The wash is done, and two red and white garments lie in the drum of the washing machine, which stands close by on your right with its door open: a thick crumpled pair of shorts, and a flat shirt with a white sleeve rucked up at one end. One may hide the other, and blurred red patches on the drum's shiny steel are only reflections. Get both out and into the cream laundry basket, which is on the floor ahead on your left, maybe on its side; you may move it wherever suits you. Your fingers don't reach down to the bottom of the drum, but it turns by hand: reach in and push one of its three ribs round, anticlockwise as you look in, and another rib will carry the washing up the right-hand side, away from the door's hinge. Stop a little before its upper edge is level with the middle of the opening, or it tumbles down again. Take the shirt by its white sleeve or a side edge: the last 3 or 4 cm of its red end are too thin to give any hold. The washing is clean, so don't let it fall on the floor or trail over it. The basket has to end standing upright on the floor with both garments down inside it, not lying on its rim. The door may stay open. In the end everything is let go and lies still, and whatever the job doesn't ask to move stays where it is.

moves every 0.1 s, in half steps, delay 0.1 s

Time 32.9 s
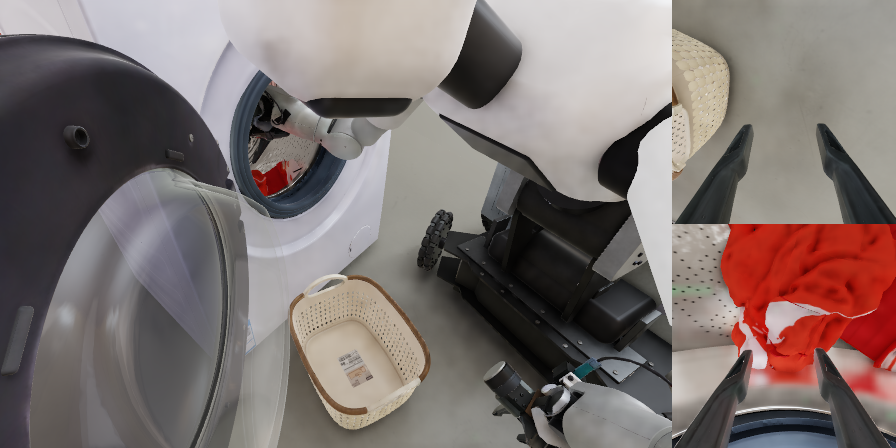C538 R448590423456589506561526575041e509563405 L568638301490595529569528433040e572562264

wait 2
R496504494507482494500
R492510488513466490500
R489512484516456488500
R488510482517450486500
R489508484518446484500e483470519
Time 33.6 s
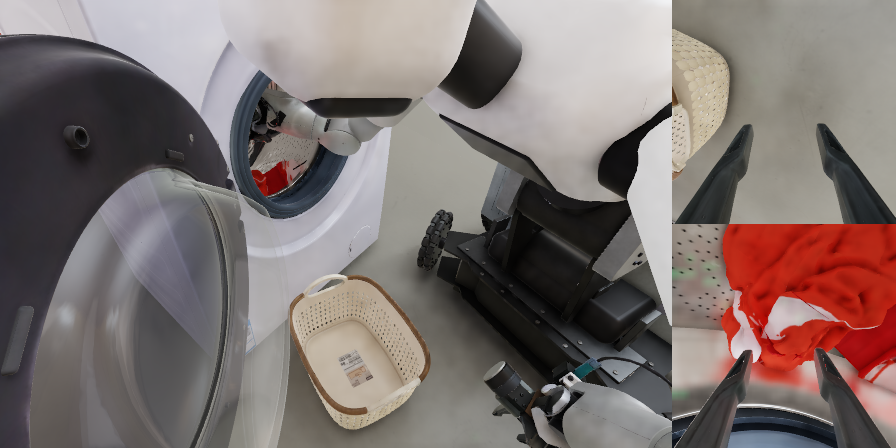C538 R446593420462593503536511593041e507560406 L568638301490595529569528433040e572562264

R490510487520446485500e480468520
R494510493522446484500
R495508491518444484500
R495506498517446486500
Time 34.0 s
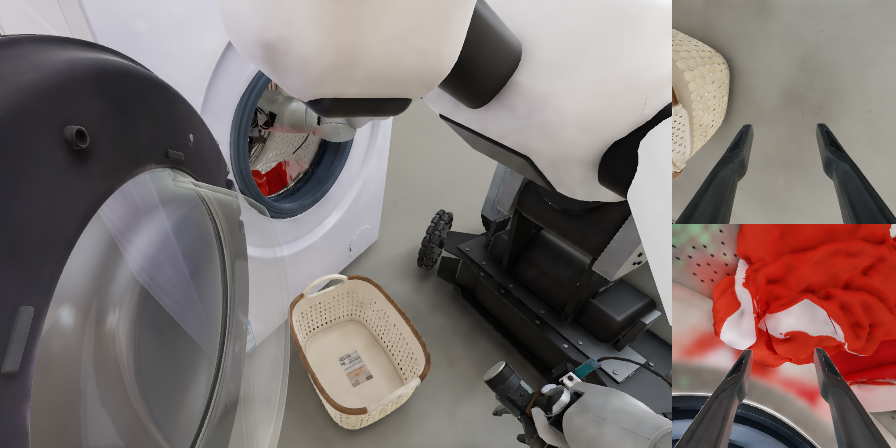C538 R445595417473596503494495600041e503555408 L568638301490595529569528433040e572562264

R495506502519448487500
R495504507518454488500
R494504513515460491500
R495506517512470497500
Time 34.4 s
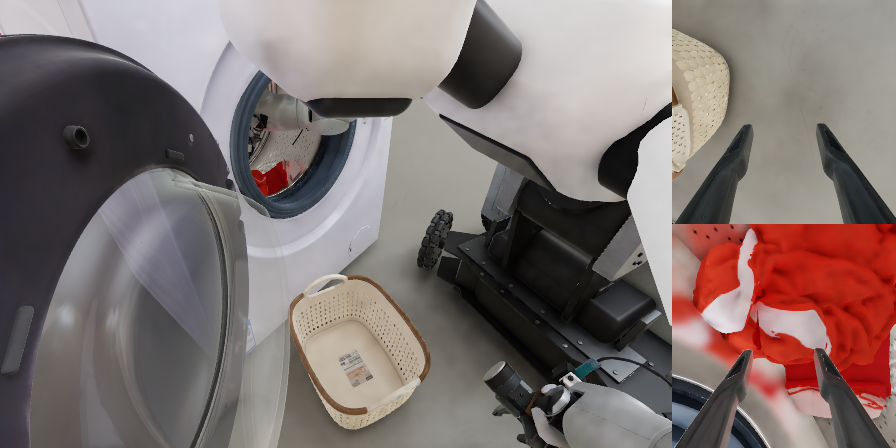C538 R444596418480598507462485591041e499552408 L568638301490595529569528433040e572562264

R494508519511478500500
R497506512506490501500
Re498490505
Re499490506
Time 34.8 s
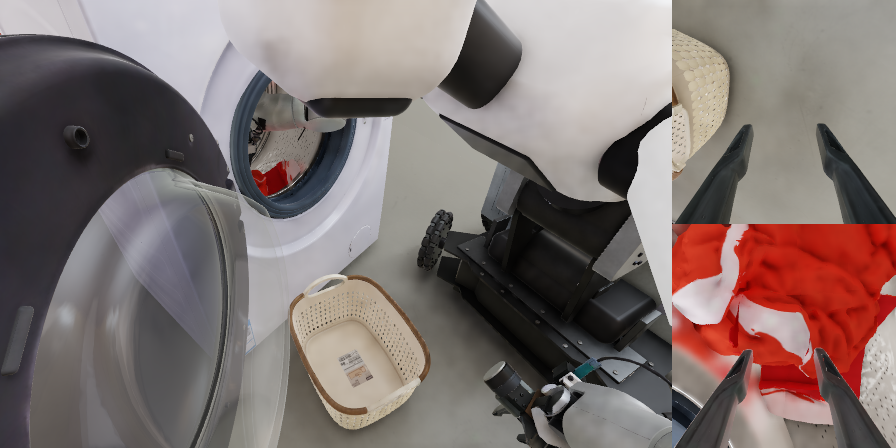C538 R443598421479597510451481585041e497551407 L568638301490595529569528433040e572562264

hold
hold
hold
hold
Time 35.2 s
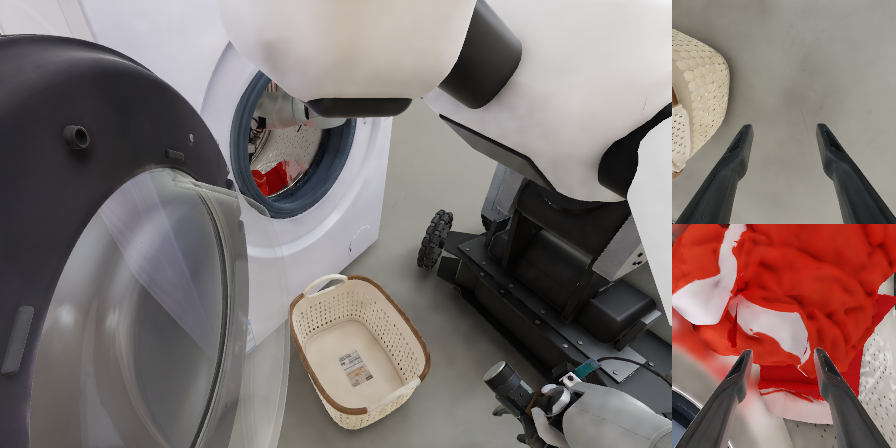C538 R443597422479597511451480585041e497550408 L568638301490595529569528433040e572562264

hold
R499518502503498503500
R498532505505496509500
R496536509505494513500
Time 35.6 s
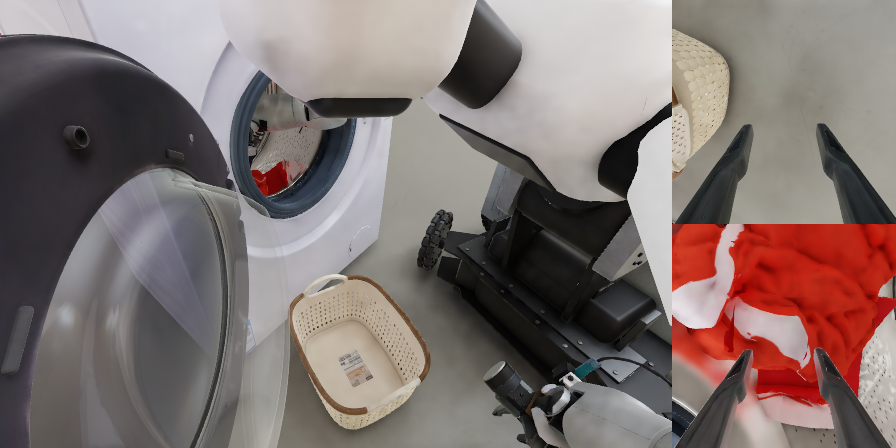C538 R443601422475596512450477583041e497551407 L568638301490595529569528433040e572562264

R492534514506494516500
R493530510502496514500
R495524502499498513500
R499522502500498509500
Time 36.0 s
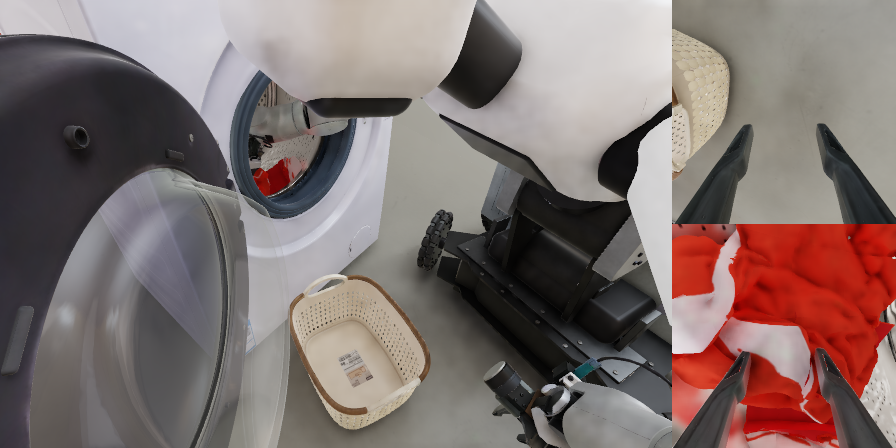C538 R441606424463592513450469581042e497553405 L568638301490595529569528433040e572562264

R496518494498496510500
R497510497499498506460
R499504497499500502460
R500502500500500500466
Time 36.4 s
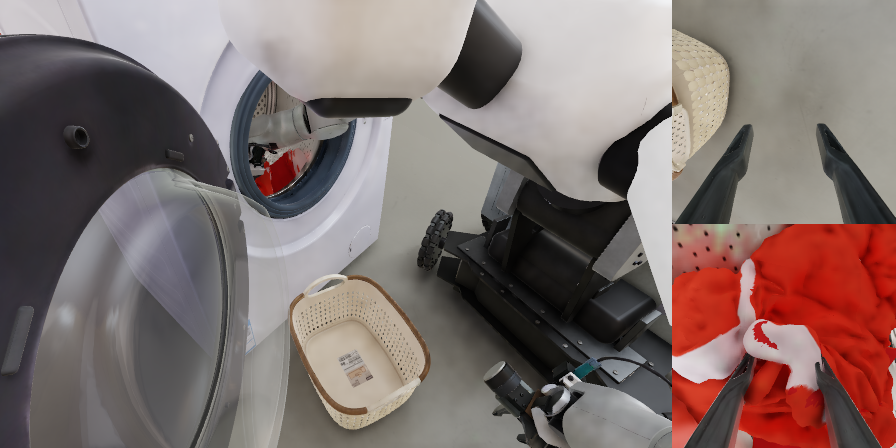C538 R440608423459590511450467580035e497554404 L568638301490595529569528433040e572562264

R500500500500500500467
R503500499501500498467
hold
hold
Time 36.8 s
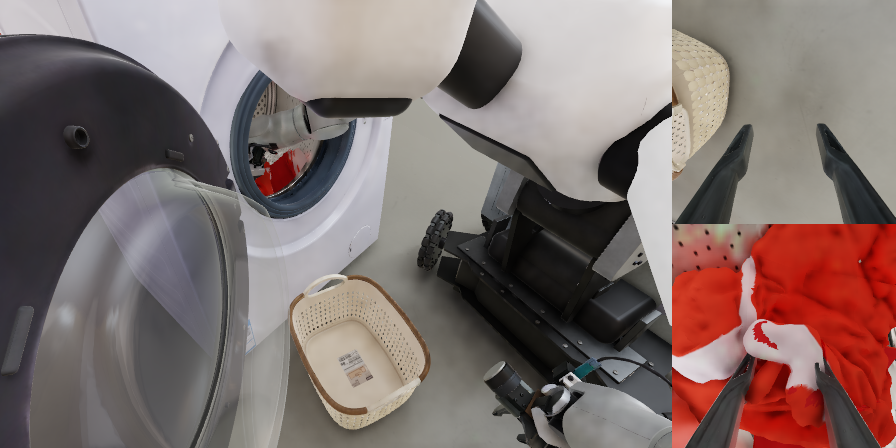C538 R440609423459591512450467580034e497554405 L568638301490595529569528433040e572562264

hold
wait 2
R500496500501502498490
R500492500502504496490
R499488502504504495490
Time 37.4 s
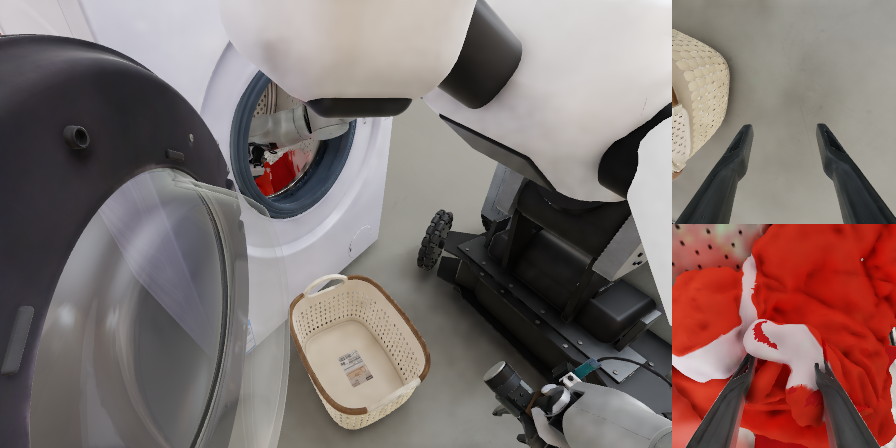C538 R441608423461591512451468581034e497554405 L568638301490595529569528433040e572562264

R501484503504506495490
R501482503504508495490
R501484503504506495490
R500480496502508495490
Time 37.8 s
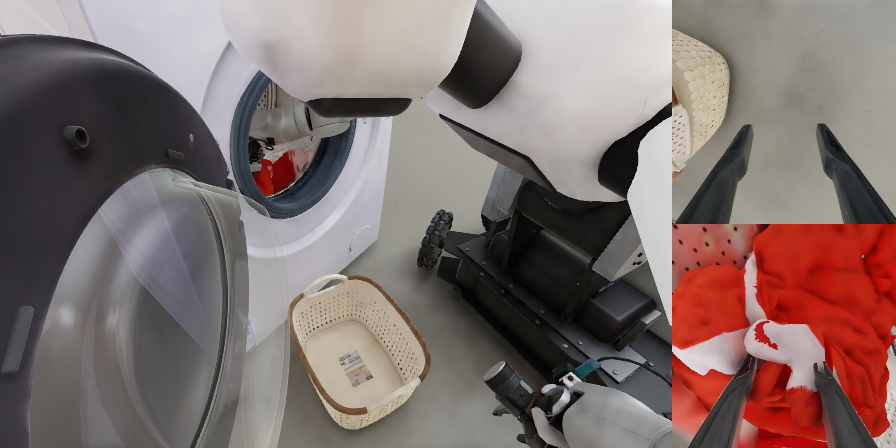C538 R441605423466592517453468582032e498553406 L568638301490595529569528433040e572562264

R501476494503512493490
R501476498504508495490
R501476503503504497490
R502480505503504497490
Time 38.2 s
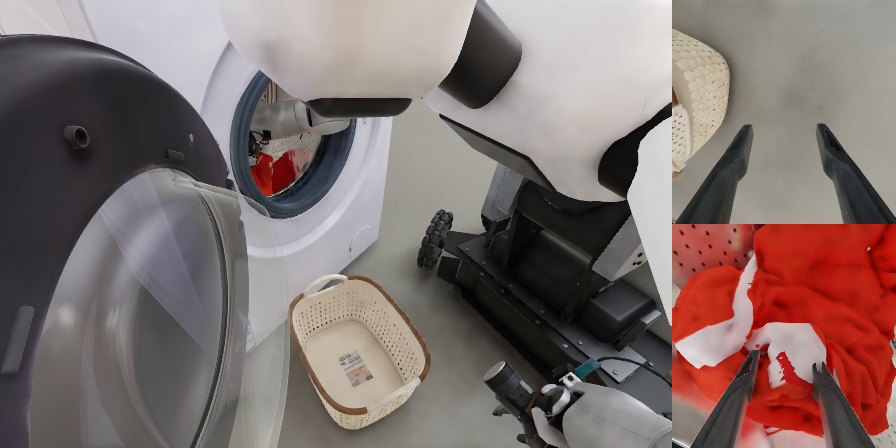C538 R442600422471594520456468584031e498552407 L568638301490595529569528433040e572562264

R500482504505502498490
R500490504
R499496502
hold
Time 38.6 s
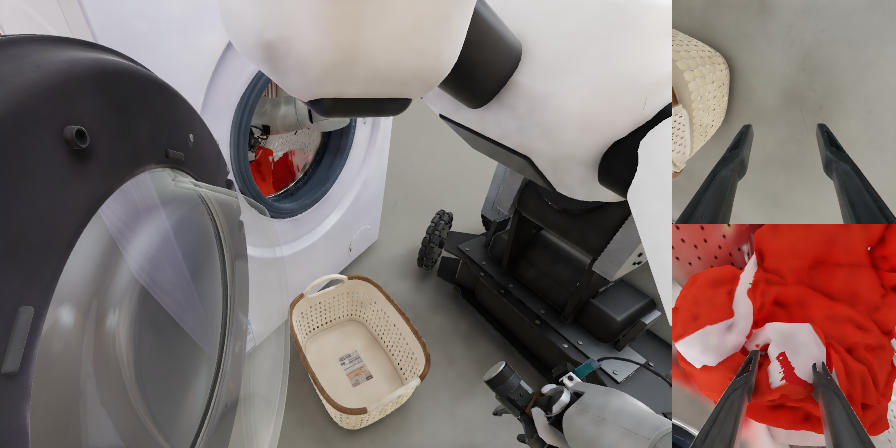C538 R442598423472593523457467584031e499552408 L568638301490595529569528433040e572562264

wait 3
Re501522483
Re499542462
R501506492
R504510491495500498490
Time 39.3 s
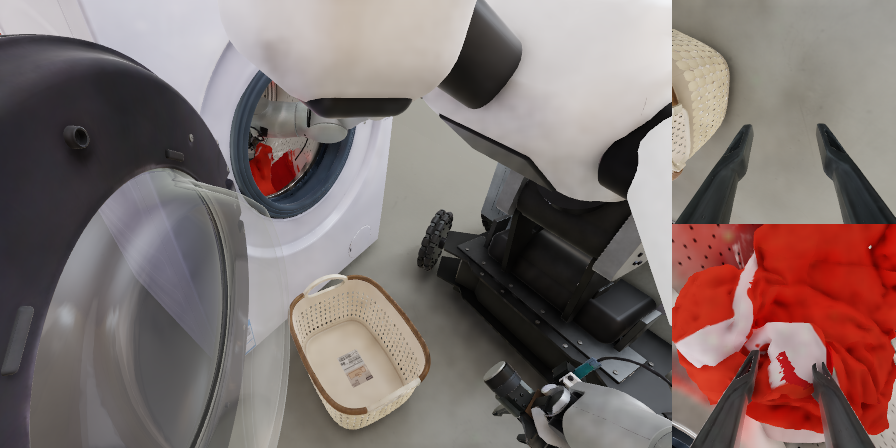C538 R441597424470592524459465584031e499555405 L568638301490595529569528433040e572562264

R508512492496498494490
R510514491497498492490
R506510492
R504506495
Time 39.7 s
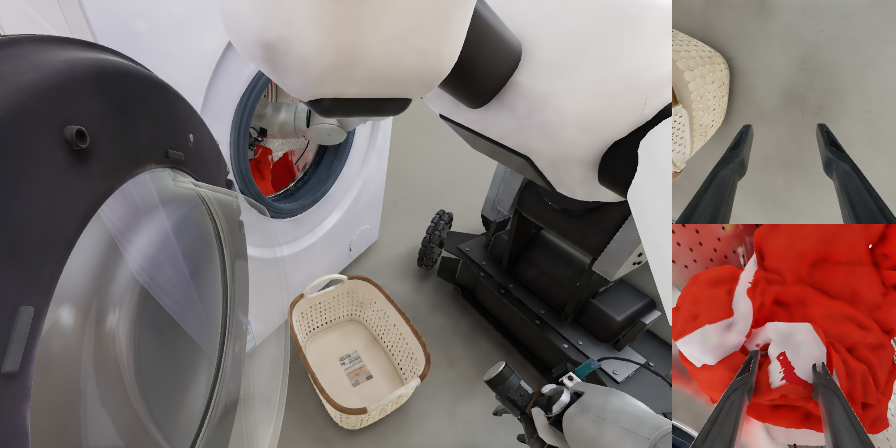C538 R441598423472593523458467584031e499556404 L568638301490595529569528433040e572562264

R503504497
hold
hold
hold
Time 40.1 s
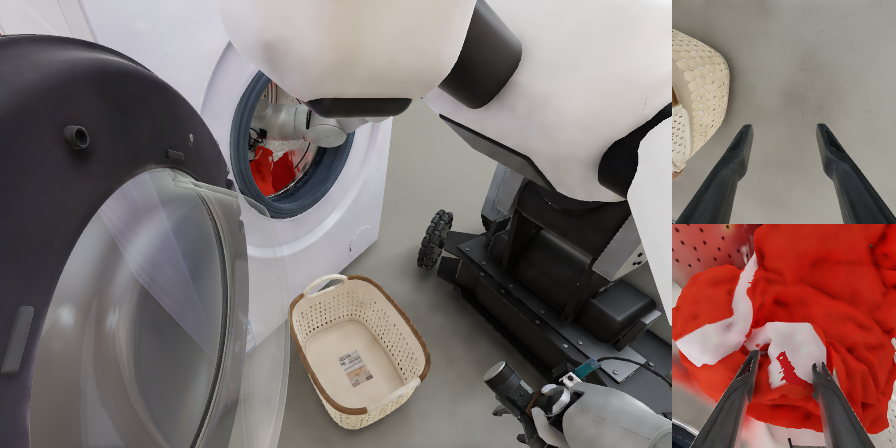C538 R442598423472593522457467584031e499556404 L568638301490595529569528433040e572562264

R506498507513498499490
R510494513524496500490
R516494514534496502490
R520492513540498504490
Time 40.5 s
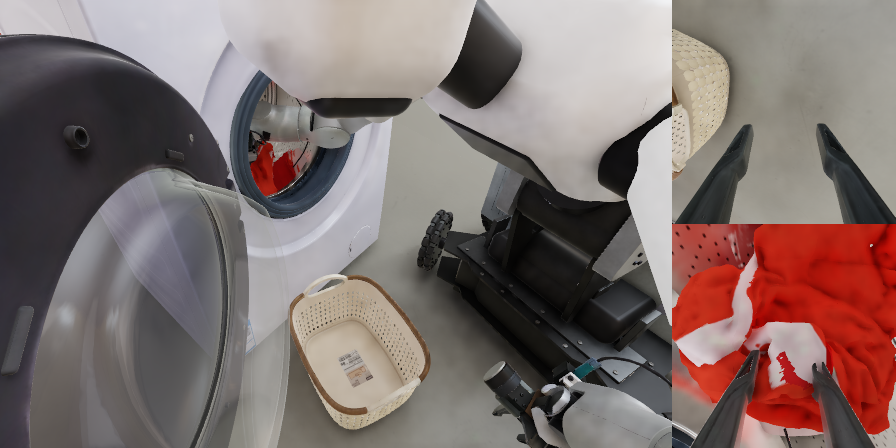C538 R443596425471588537456453577031e502558405 L568638301490595529569528433040e572562264

R528488510538502508490
R531484509537506514490
R533480510535508520490e545506522
R536478507532508521490e545504522
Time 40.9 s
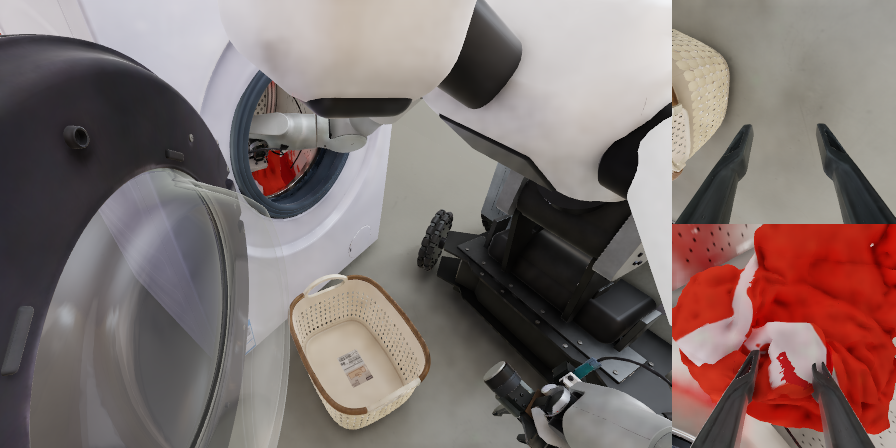C538 R448593427465574558464432564031e509561407 L568638301490595529569528433040e572562264

R538472508534502522490
R537470505532500523490
R536466503532496523490
R536464498532490521490
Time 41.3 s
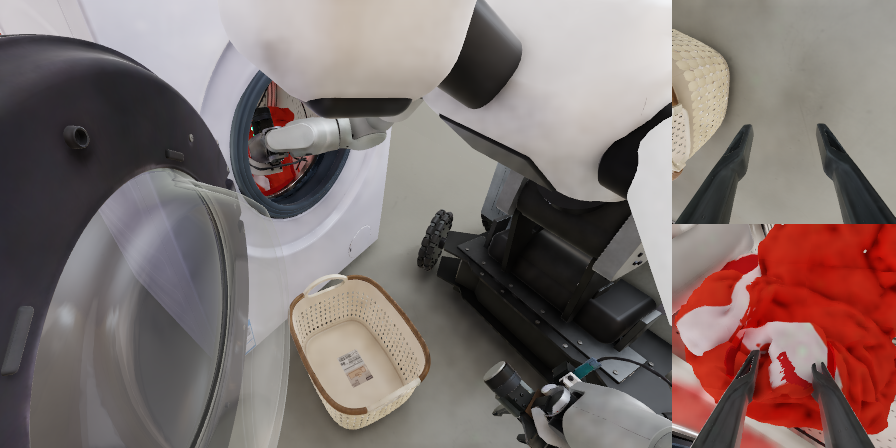C538 R455586428455550574479413545031e519561411 L568638301490595529569528433040e572562264

R537468496532484516490
R539470495529480513490e560496509
R532474497525480509490e555498504
R527478499521482507490
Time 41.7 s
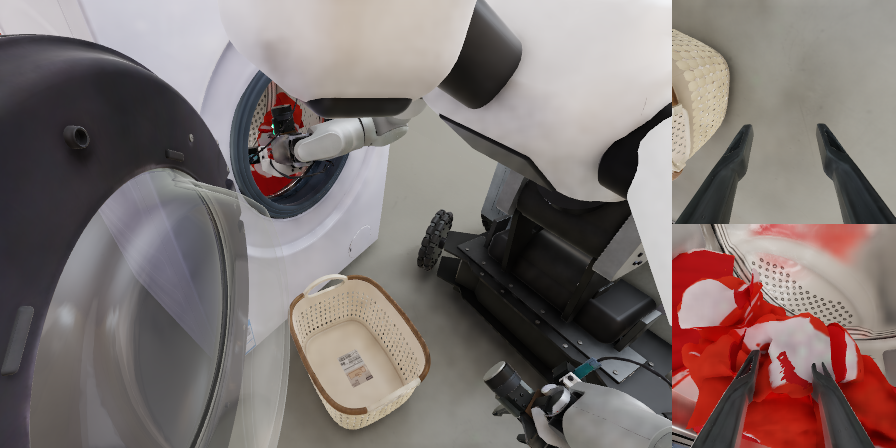C538 R463578427439523576487403520031e530560415 L568638301490595529569528433040e572562264

R520478500516484507490
R515480500513486506490
R509488500507494503490
R504498502e509504495
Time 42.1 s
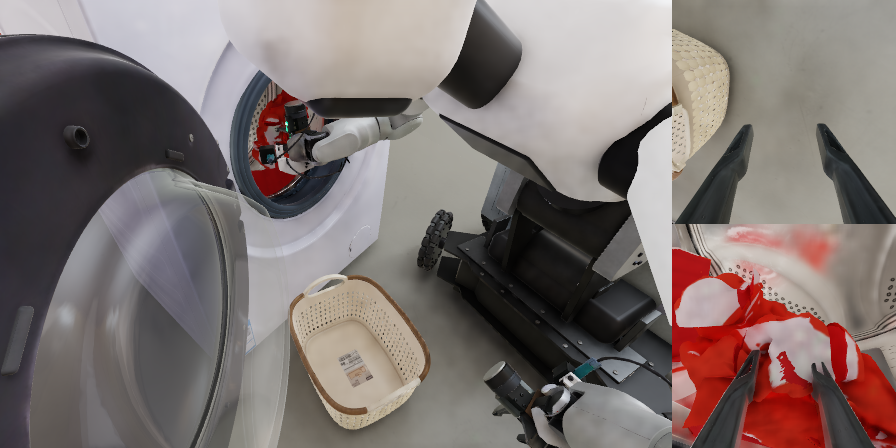C538 R466574427432514572490401509031e535558416 L568638301490595529569528433040e572562264

hold
hold
hold
hold
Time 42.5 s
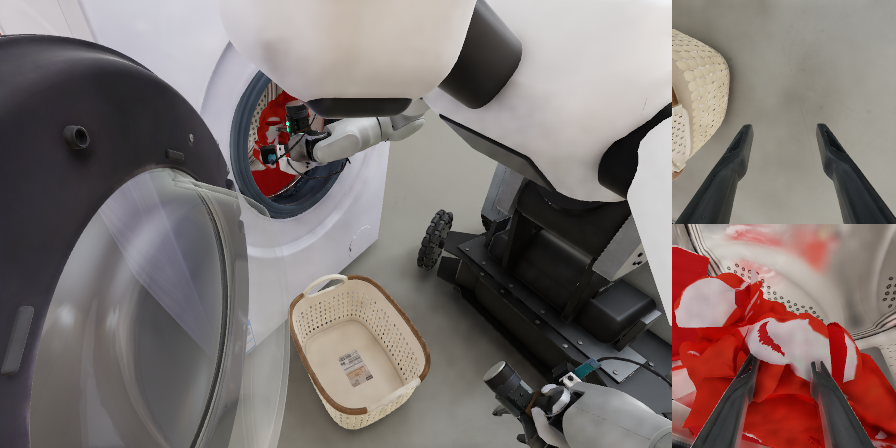C538 R466574427432514572490401509031e536557416 L568638301490595529569528433040e572562264

R495492487501488503490
R490486474502476505490
R493482462504468506490
R498482455504462506490
R509488454501460503490
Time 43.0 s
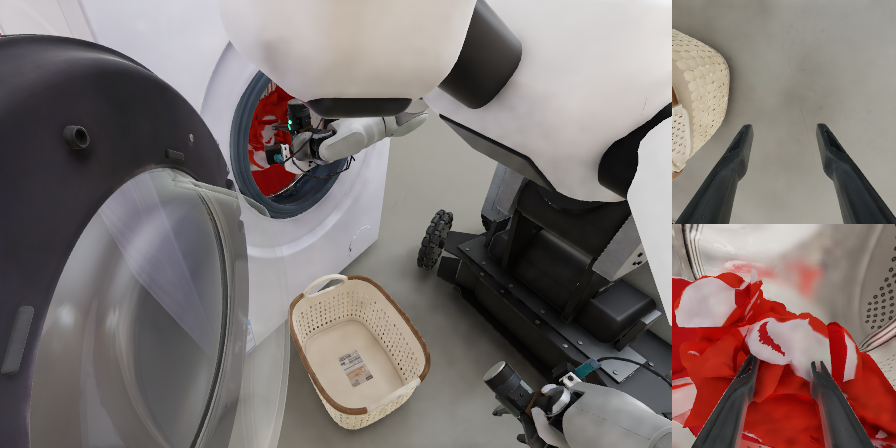C538 R464571420417509555493400505031e539554418 L568638301490595529569528433040e572562264

R518492453502460501490
R529494454502460501490
R538498453499462497490
R547500453500462496490
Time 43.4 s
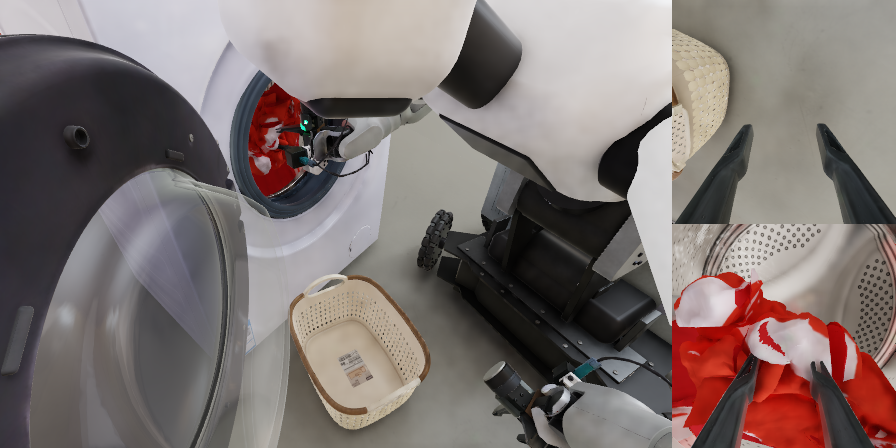C538 R470569409404508527492400502031e545547420 L568638301490595529569528433040e572562264

R555500450501460494490
R566500450499460493490
R572498451499462493490
R578498458502464490490
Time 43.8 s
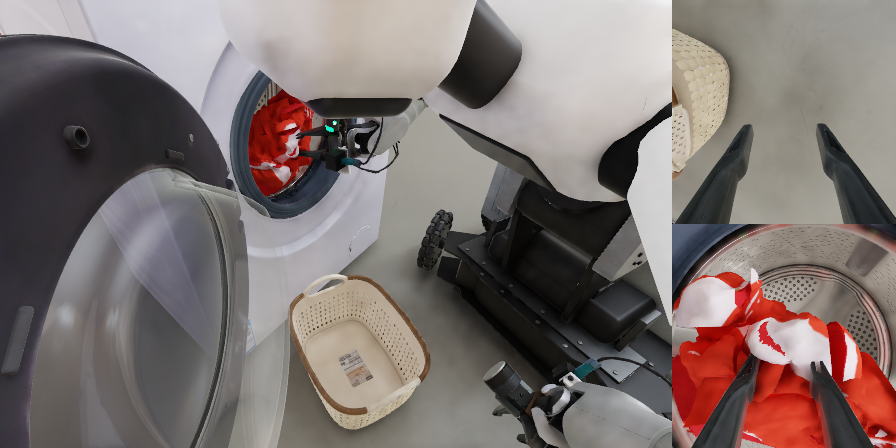C538 R480568399401510500490401500031e552538420 L568638301490595529569528433040e572562264

R582496462505466489490e552440477
R583508471510470482490e550444472
R581518479513474480490
R575524478514472478490
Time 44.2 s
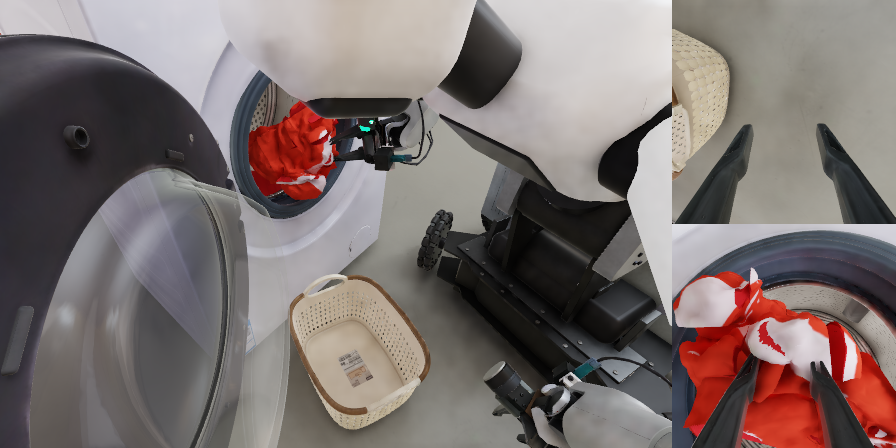C538 R499569390406522473480403489030e560525417 L568638301490595529569528433040e572562264

R568530480515470476490
R562530473511468479490
R560528463506466481490e515492487
R553530458502466481490e513504490
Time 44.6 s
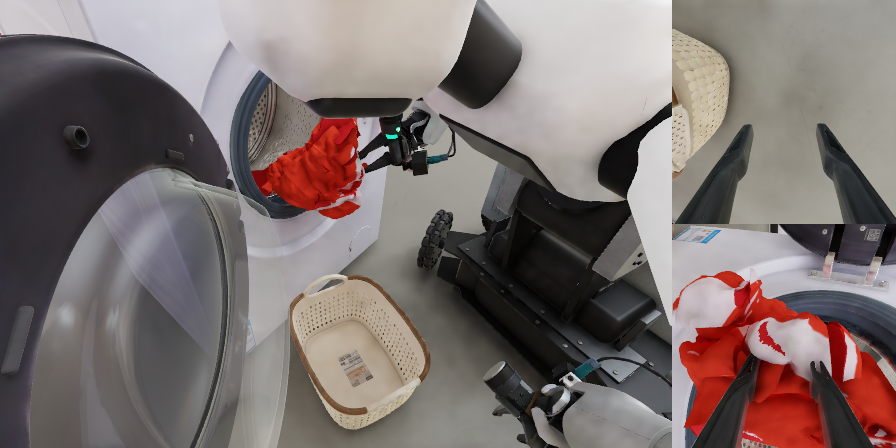C538 R512575385418537457471407476030e561520415 L568638301490595529569528433040e572562264

R547532457501466483490
R541540450503464484490
R537548446506464485490
R529554445507464488490
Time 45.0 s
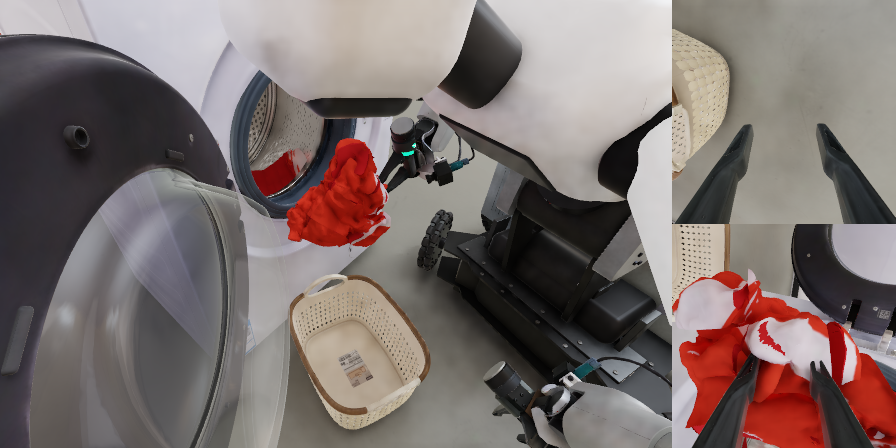C538 R523584374441550437467413463030e562525415 L568638301490595529569528433040e572562264

R524558445509464489490
R517560446514466489490
R512562448517466490490
R505560450518468493490
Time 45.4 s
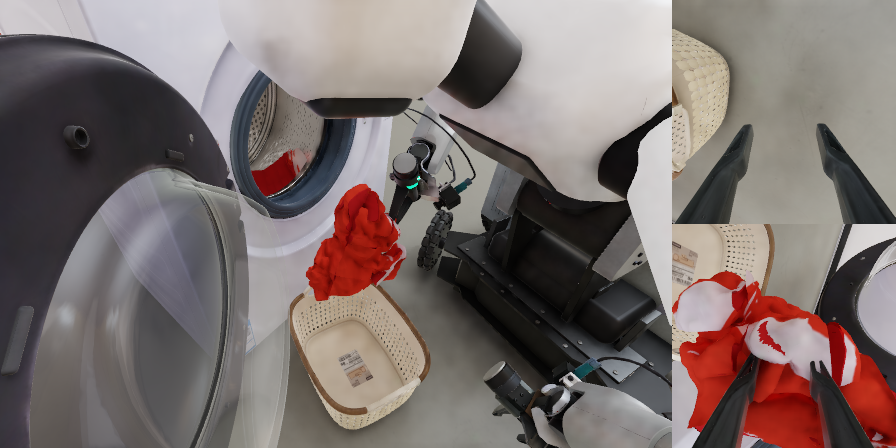C538 R527598363464563431471422445030e560538415 L568638301490595529569528433040e572562264

R501556452518470493490
R498546460518476493490
R497538468518480495490
R498528475513484495490
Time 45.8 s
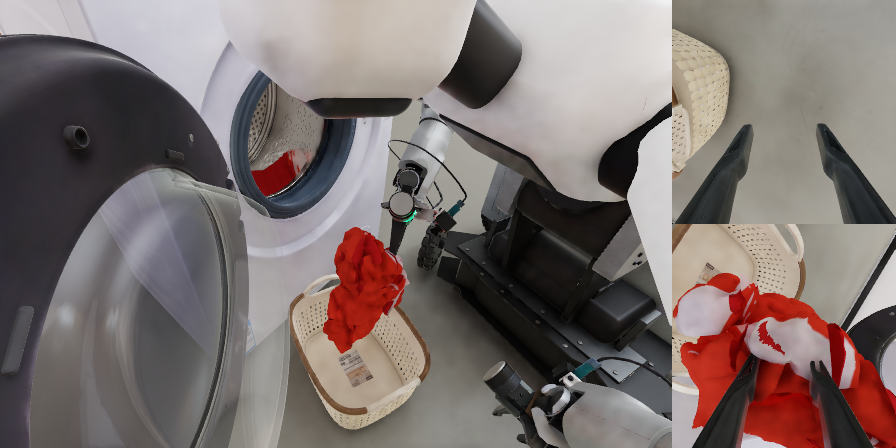C538 R528609355481575436479433428030e555551412 L568638301490595529569528433040e572562264

R496522479511488496490
R499512487505494498490
R501502494
hold
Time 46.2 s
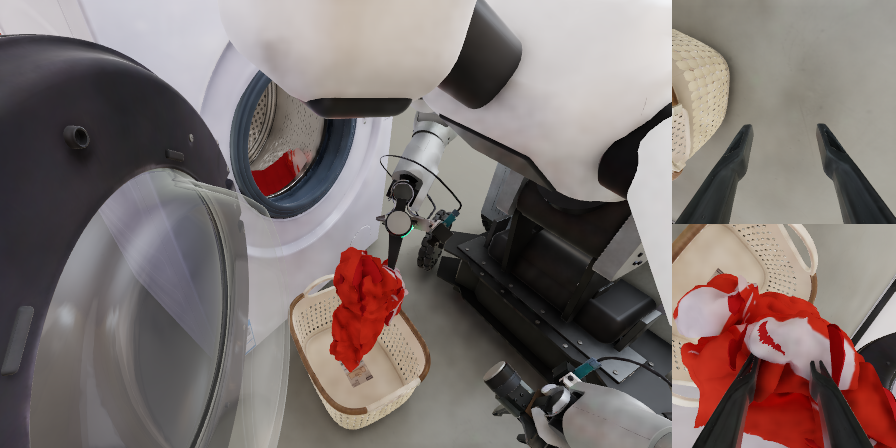C538 R527612353485578439482437424030e553556410 L568638301490595529569528433040e572562264

hold
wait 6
R495510498501508492490
R491520496503516484490
R487526490501524478490
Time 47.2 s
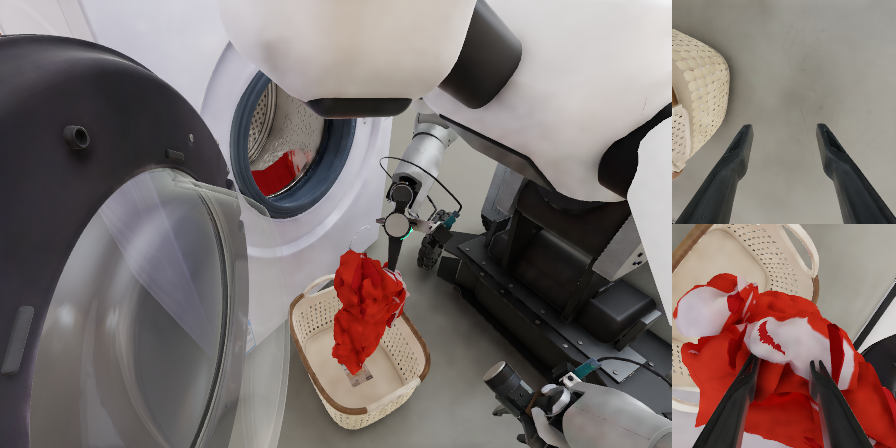C538 R527614352487579440474439425030e553558408 L568638301490595529569528433040e572562264

R487528485498526475490
R488530484499526473490
R488532484499526471490
R487532481498526469490
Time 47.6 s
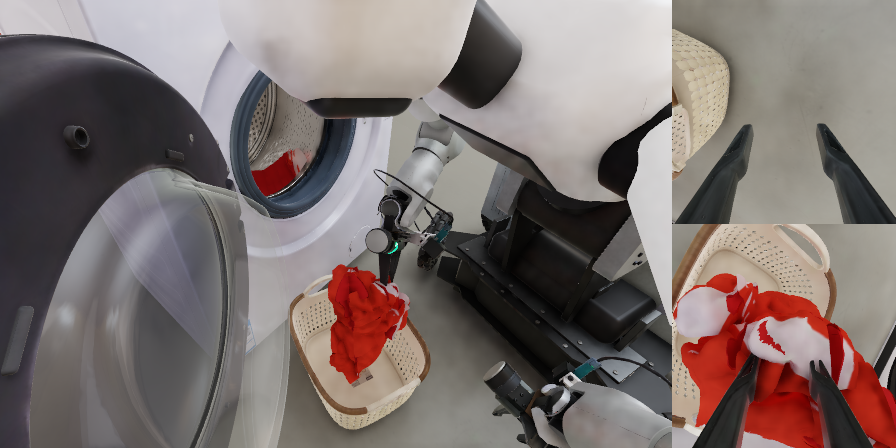C538 R525620349492581442448447433030e553563401 L568638301490595529569528433040e572562264

R487534481498526469490
R487546481499522471490
R487558479502518470490
R484560482505512474490
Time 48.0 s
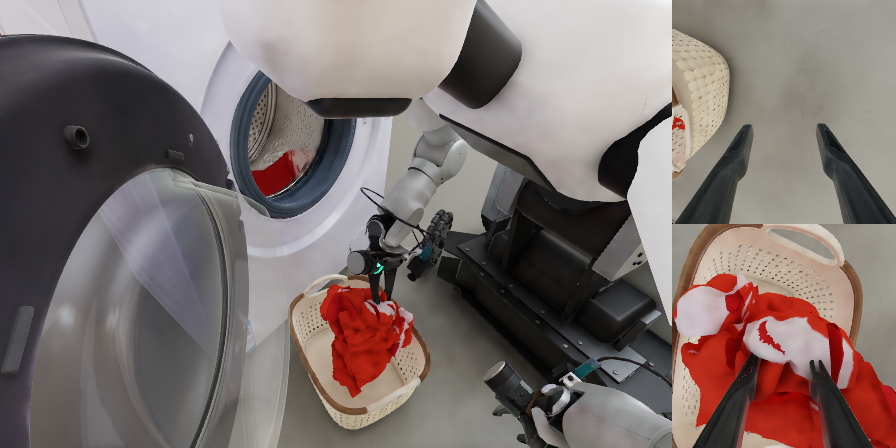C538 R523630345502582443427462443030e549570393 L568638301490595529569528433040e572562264

R483558484507508479490
R473552501511504485490
R463546514513500490490e435518489
R456540531516500494490e437512499
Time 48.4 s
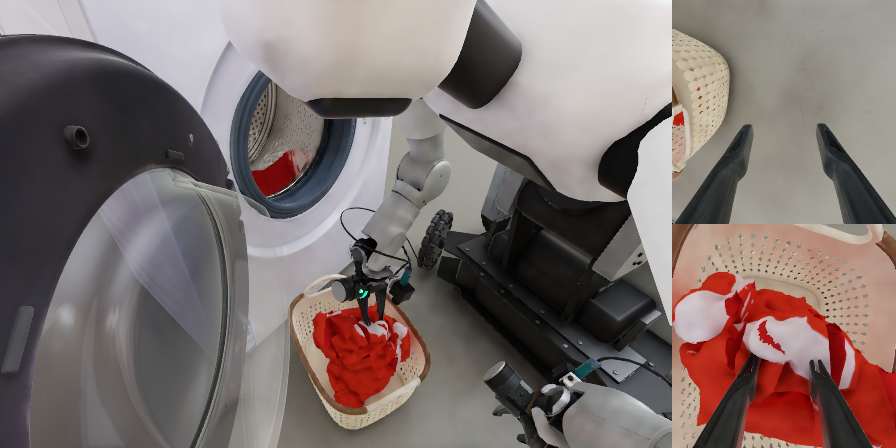C538 R519642344511585448421476444030e540575386 L568638301490595529569528433040e572562264

R454534539519500497490
R462532538520502500490
R468532538520502500490
R474528534519502502490
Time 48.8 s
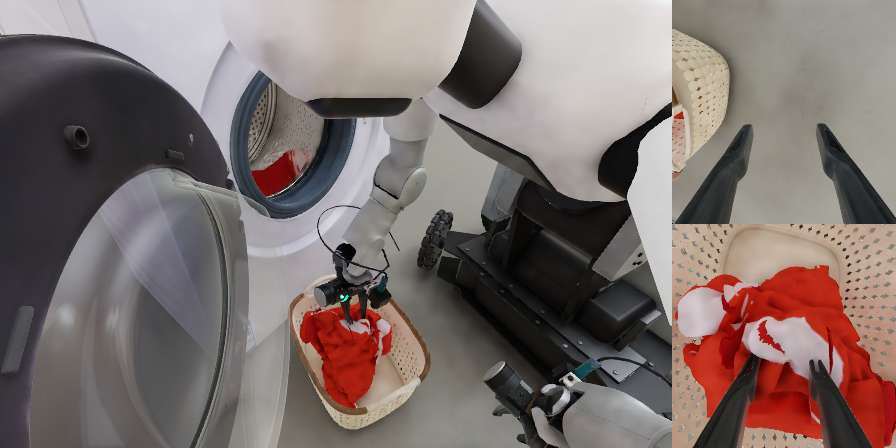C538 R512648351513590459421485441030e531576385 L568638301490595529569528433040e572562264

R478524530518502504490
R484520526514500502490
R489516521513500501490
R493508512505500502490
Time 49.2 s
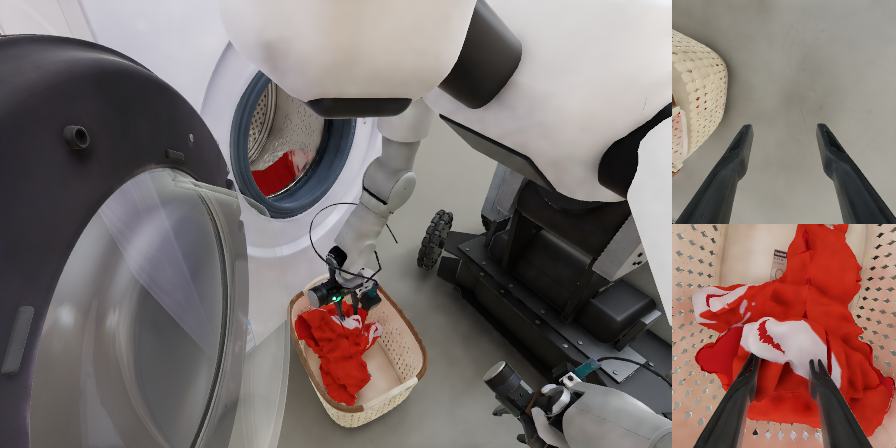C538 R509653357511595471421491440030e526577382 L568638301490595529569528433040e572562264

R497502503
hold
hold
hold
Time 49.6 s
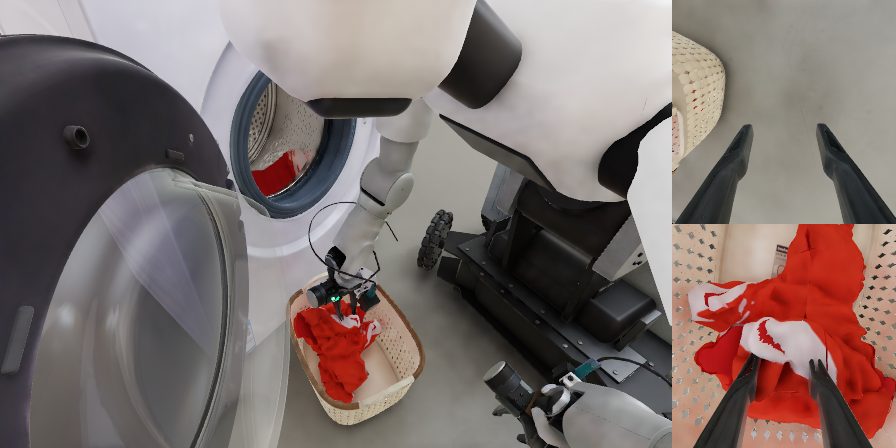C538 R508654358510595472421491440029e525577381 L568638301490595529569528433040e572562264

R506502492
R514502484496500498490
R516502479495500498490
R513502480497500497490
R511500481496500498490
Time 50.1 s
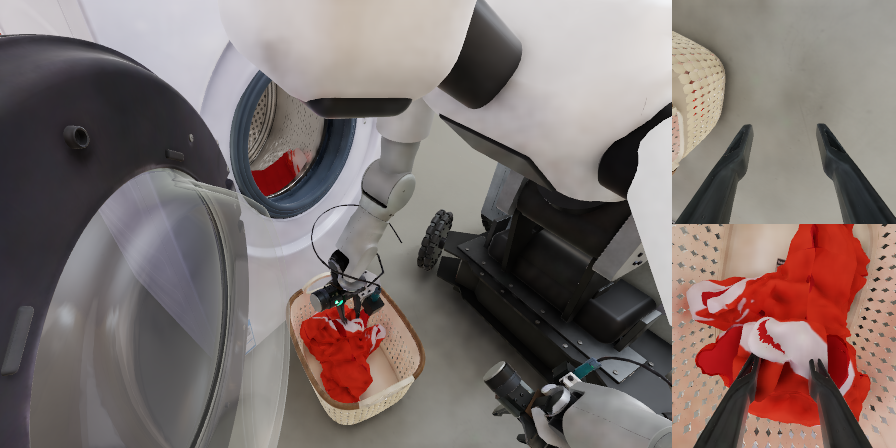C538 R511655355512595470421491440029e525577380 L568638301490595529569528433040e572562264

R510500482
R506500492498500499514
R503500497499500497513
R500500500500500500510
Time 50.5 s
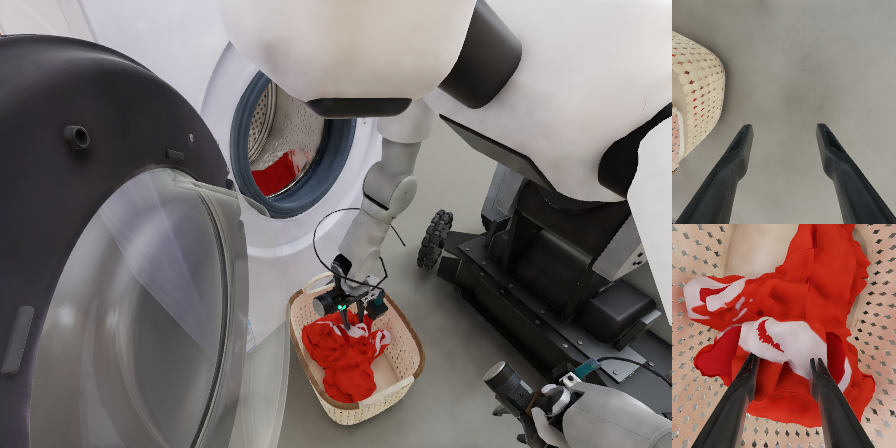C538 R512655353512594468421490440035e525577378 L568638301490595529569528433040e572562264

hold
hold
hold
hold
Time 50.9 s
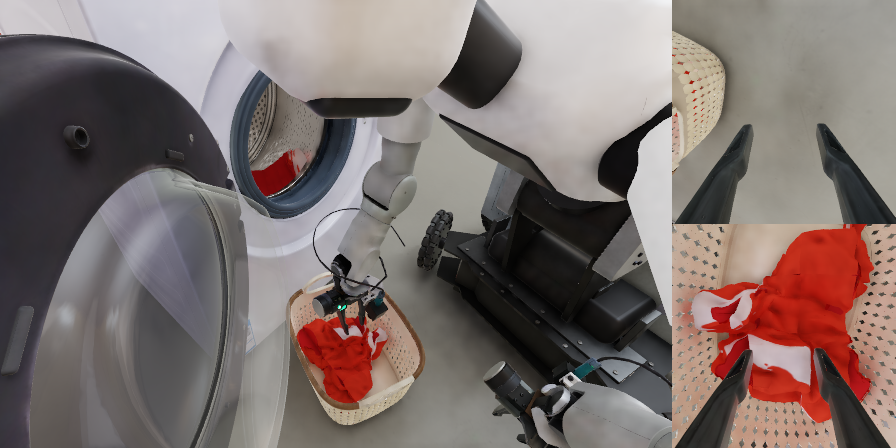C538 R512655352512594468421490440041e525577378 L568638301490595529569528433040e572562264

hold
hold
hold
hold
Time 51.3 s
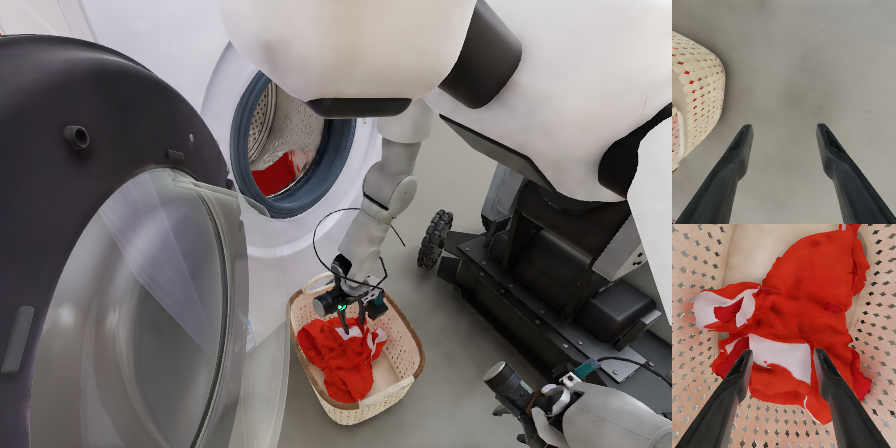C538 R512655353512594468421490440041e526577379 L568638301490595529569528433040e572562264

R499492502492496508500
R498482505486492516500
R500470511483488519500
R500458509481486524500
R499448513481484529500
